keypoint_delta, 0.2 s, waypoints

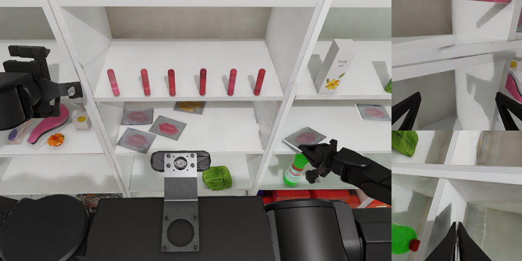R 342 670 498, -60 37 71, -23 -93 28, 3. L -317 377 476, 1 36 93, -2 93 -36, 100. Camera 715, 1 76 65, 100 -1 0

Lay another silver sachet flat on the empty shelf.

R497492559504499502506508500 L500500500500496502500504498
